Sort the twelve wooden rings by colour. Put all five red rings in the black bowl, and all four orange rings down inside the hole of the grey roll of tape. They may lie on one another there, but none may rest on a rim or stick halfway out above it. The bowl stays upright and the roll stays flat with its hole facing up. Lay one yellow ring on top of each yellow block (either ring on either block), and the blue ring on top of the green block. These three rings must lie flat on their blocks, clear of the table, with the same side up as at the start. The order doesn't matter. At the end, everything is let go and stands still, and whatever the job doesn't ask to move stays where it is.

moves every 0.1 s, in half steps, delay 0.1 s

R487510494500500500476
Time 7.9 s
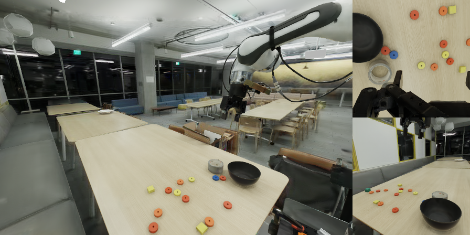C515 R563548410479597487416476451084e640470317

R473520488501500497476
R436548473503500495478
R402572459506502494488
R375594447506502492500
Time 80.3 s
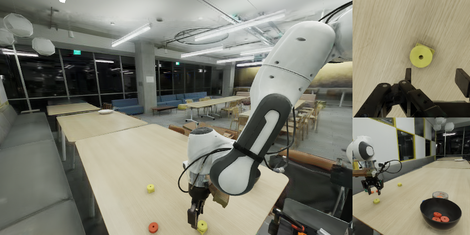C515 R516624354499600501465500406061e596478331

R396484474499392498500
R391502476499390498500
R389516476499390496500
R384528476497388497500
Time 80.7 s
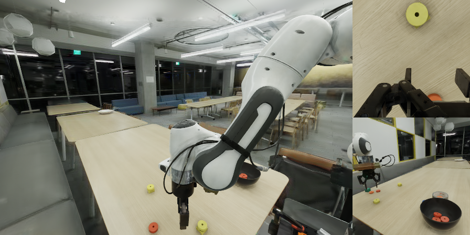C515 R501619350499600502518502402061e591480332

R381534473497388497500
R384548474497394497500
R388560474497398499500
R418578481497428499500
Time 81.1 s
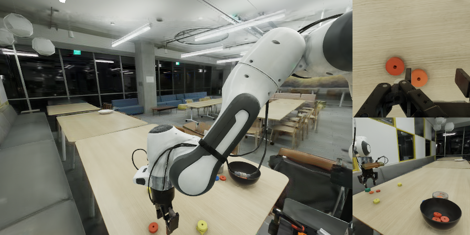C515 R486623346499600502566502425061e582488335

R446592489497454499500
R471584495497476497500
R480570496496486499500
R480544496497490503500
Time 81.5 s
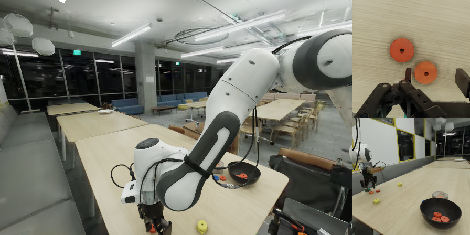C515 R482634345502600501578499437061e574495338

R482524496497492505500
R484512497499494504500
R486508496499494504500
R488508496499494504500
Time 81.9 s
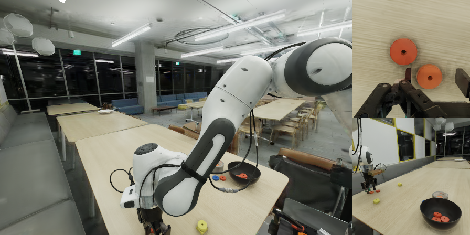C515 R481636345502600501578499438061e572497339

R490510495499494504500
R492510494
R494508494
R496506495
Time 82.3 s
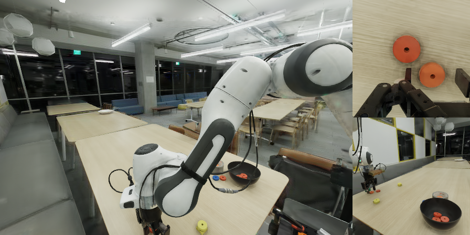C515 R480636345500600500580500440061e572498339

R497502497
hold
hold
R499498504
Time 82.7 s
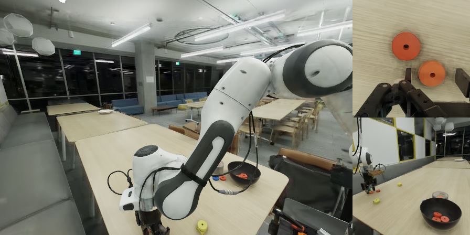C515 R479637344500600500580500440061e571498339

hold
hold
hold
hold
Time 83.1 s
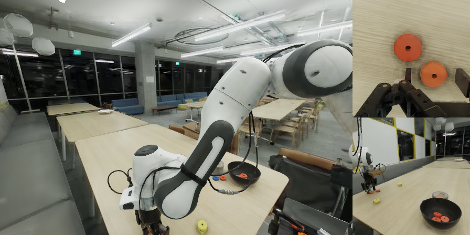C515 R479637345500600501580501440061e571498339

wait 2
R503500497497502499460
R503500497497502499460
R503500497497500499460
R503498497499500498460
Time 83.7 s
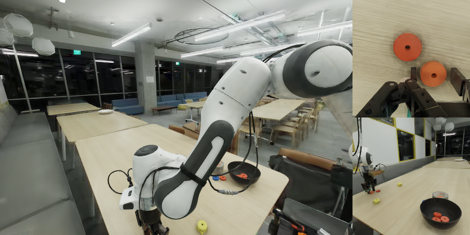C515 R479637344500600500580500440038e571498338

R502482499499500498462
R504464499499500498465
R511436509499504498465
R520410516499508498465
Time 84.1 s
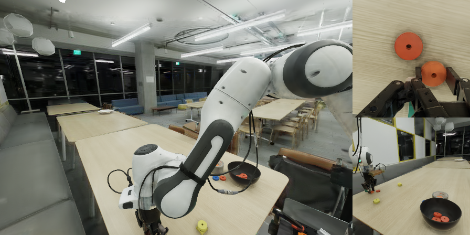C515 R478635345499600500579500439036e573497338

R555398555499524498490
R588398591499538498490
R621414622501550497490
R641430638501560497490
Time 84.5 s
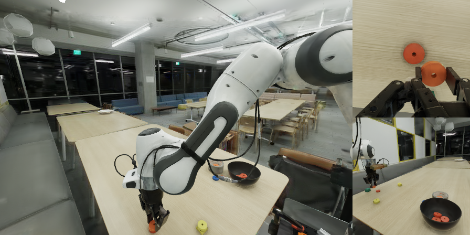C515 R483622356499600499570500429036e580490339

R650446639501564497490
R648454634501566497490
R645462629501566497490
R638466627502566499490
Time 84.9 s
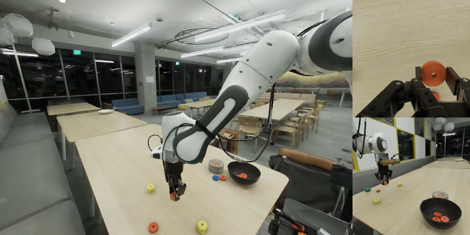C515 R503616380500600500544500410036e591483342

R635470625500566500490
R633474626500568500490
R630478629500568500490
R629482627500568500490
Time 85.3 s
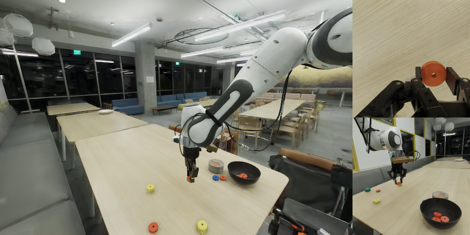C515 R522613403500600500513500401036e599480345

R627488626500568500490
R625490627500566500490
R621496628500566500490
R616498632500566500490
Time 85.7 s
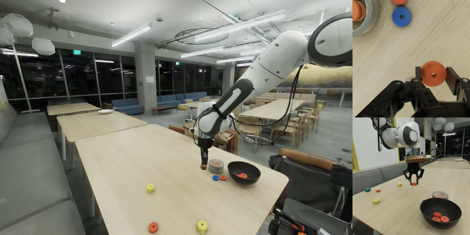C515 R541612424500600500480500402036e603480349

R605510631499566498490
R598522629497562499490
R579538610497554497490
R563550593497544497490
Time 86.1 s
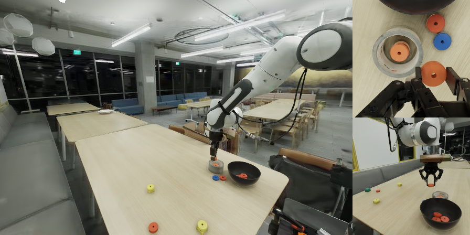C515 R559613444499600501451501413036e605482355

R534566558497530497490
R513578532497518497490
R499570515499512498490
R493560511500508500490
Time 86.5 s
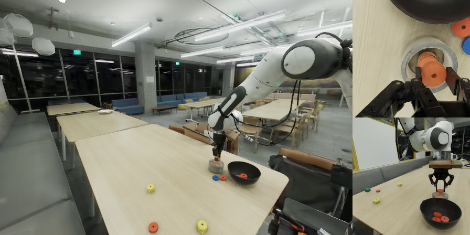C515 R564622450500600500442500419036e602487362

R492536509500506500490
R492518507
R492506507
R493502504
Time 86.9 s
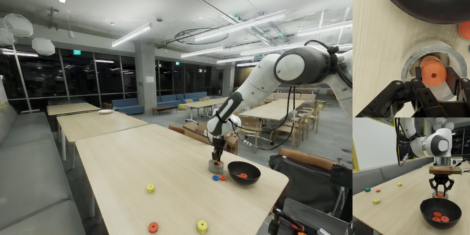C515 R564626451501600499441500419036e600490364

R495502504
R494504502
R496504501
R499504503
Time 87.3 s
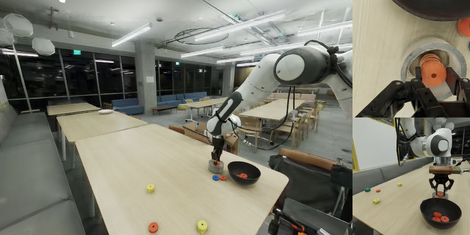C515 R563626451500600499440499420036e600490364

R501504504
R501502504
hold
hold
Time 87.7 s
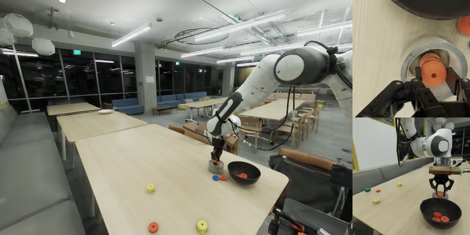C515 R563627451500600499439499420036e601490365

hold
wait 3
R502500499502500499514
R502500499502500499507
R502482499501500497507
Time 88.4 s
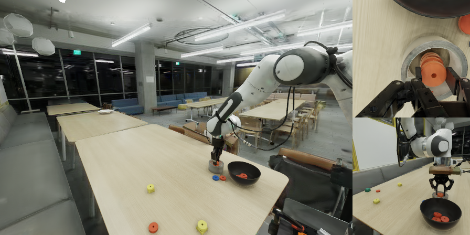C515 R563626452500600500439500420042e601490365

R503464497
R494442477499476492500
R485422455497454486500
R475426426495430479506
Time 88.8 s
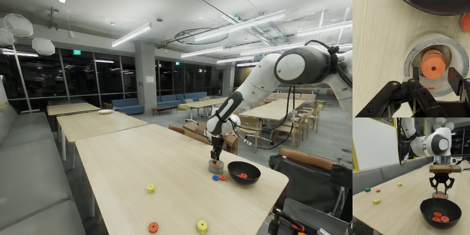C515 R562623452503600502446503416042e601489363

R469438409492412475506
R470460398490402472505
R474478393490398470500
R479492395492400469500
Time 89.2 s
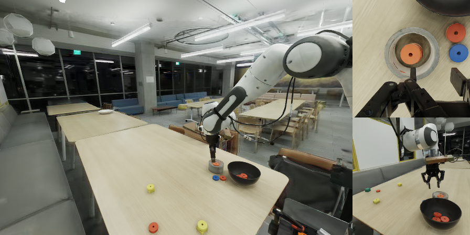C515 R554616441516599505490506401049e600485357

R483498400492402469500
R493500418492422475500
R504500437492442482500
R523520463492466490500
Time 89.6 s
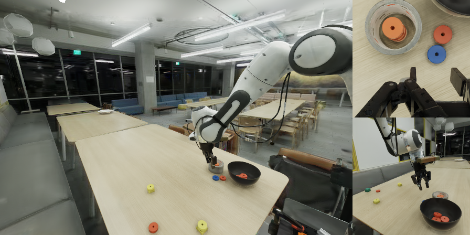C515 R549619430526596512532503405049e597485353

R537540483494482494500
R540558495497490497500
R539572504497494499500
R534574506
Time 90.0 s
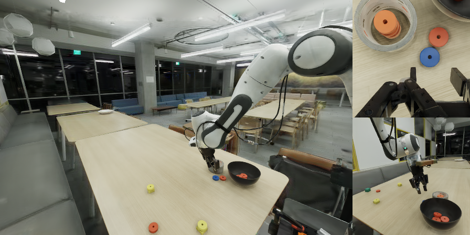C515 R552625428527595512538501408049e596486354

R530568507
R523554507
R521542506
R515522506
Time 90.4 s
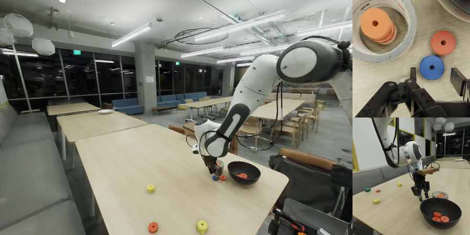C515 R555635428527595511539500408049e593490358

R512510504
R509500503
R508496504
R508496504
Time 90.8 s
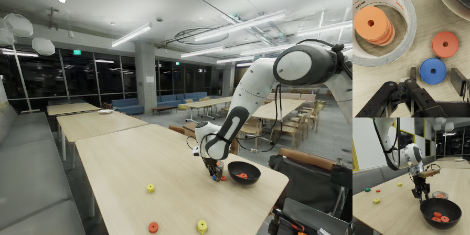C515 R556637429527596511539500408049e593491359

R508496504
R508496504
R506496500
R504496499
R501498496
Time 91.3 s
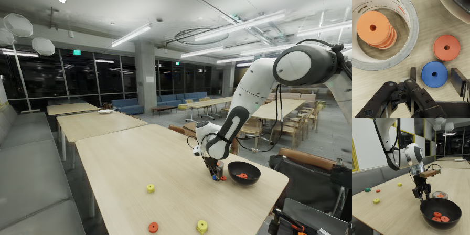C515 R557637430527595512539500408049e593491359

R501498496
R501498496
R501498496
R501498496
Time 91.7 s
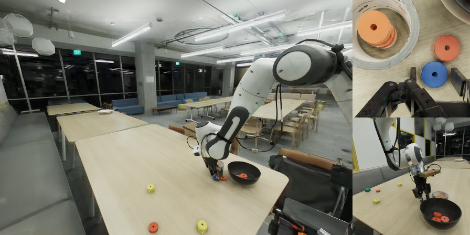C515 R557637429527595512540500408049e593491359

R501498497
R501496497
R501496497
hold
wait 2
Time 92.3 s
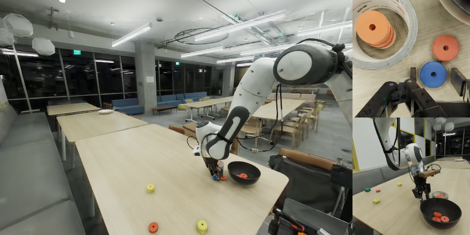C515 R557636429527595512540500408049e593490359

hold
hold
hold
R498502501500500500460
R498504501500500500460
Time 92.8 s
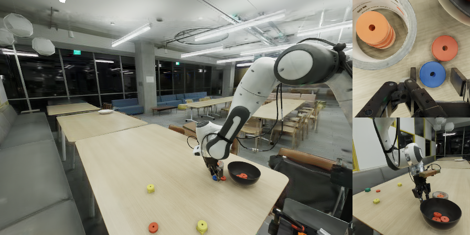C515 R557636429527595512540500408046e593490359

R498504501500500500460
R498502501500500500464
R498486501500500500465
R498468501500500500465
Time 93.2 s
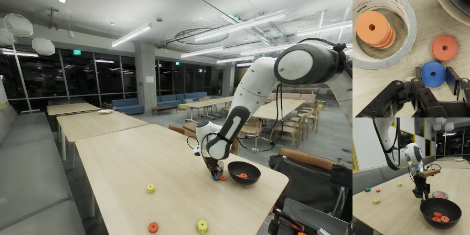C515 R557636429527595512540500408036e593490358

R478442480
R463420458
R431416415
R403418383
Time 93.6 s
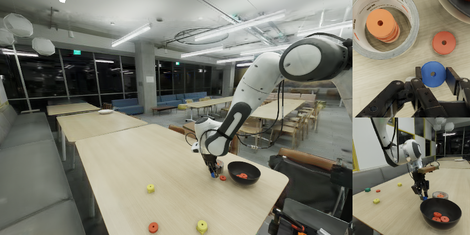C515 R552628427526596514542502409036e594487354

R386434361
R381448354497506499490
R383462358497506497490
R383470364497506497490
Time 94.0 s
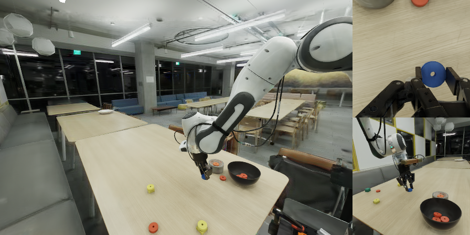C515 R533619405525596514543501410036e594483345

R379476372499508496490
R373480374499508496490
R369486375499508496490
R365496375499508496490
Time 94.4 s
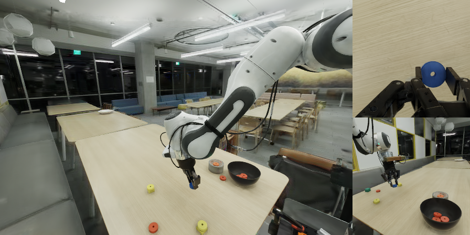C515 R515614384525596514543502410036e590483339

R361506376498508494490
R359512375496508495490
R357520375496508495490
R356524373496508495490
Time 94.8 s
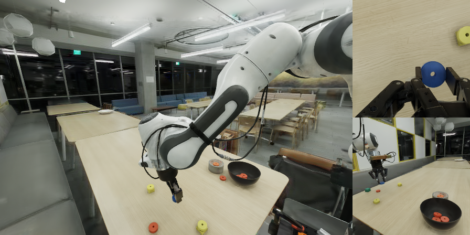C515 R496613364524596514544502410036e581488335

R357530375497510492490
R357536375497510492490
R370548390498510494490
R383558404498508494490
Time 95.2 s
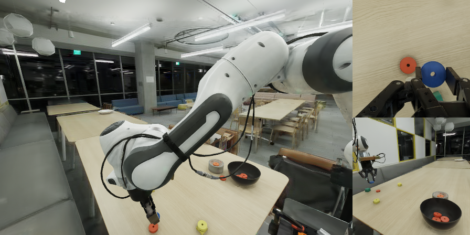C515 R477615344524596514543502410036e570498330

R416574438496508495490
R442584465496510495490
R466576488496510495490
R478562499498510494490
